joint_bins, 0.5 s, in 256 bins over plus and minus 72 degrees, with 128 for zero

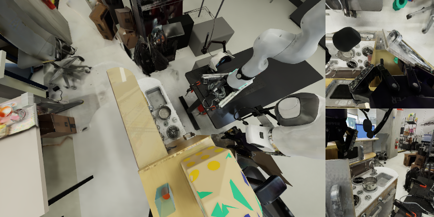R joints 37 4 2 -126 -11 139 42, 464 350 474, 20 1 -98, -9 100 -1, 42. Camera 761 194 986, -9 -26 -96, -93 36 -1

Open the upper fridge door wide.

133 129 133 130 129 124 130 127
